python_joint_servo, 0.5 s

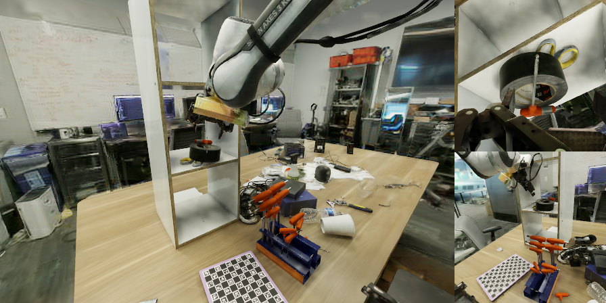R joints 8 9 -3 -118 -15 162 50, 712 60 443, 57 -5 -82, 46 84 27, 80. Camera 165 367 564, 78 -56 -28, -59 -81 -1
arm.servo_j([0.133, 0.164, -0.047, -2.054, -0.258, 2.829, 0.878])
arm.gripper.move(0.080)

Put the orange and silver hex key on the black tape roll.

arm.servo_j([0.148, 0.153, -0.063, -2.067, -0.270, 2.838, 0.899])
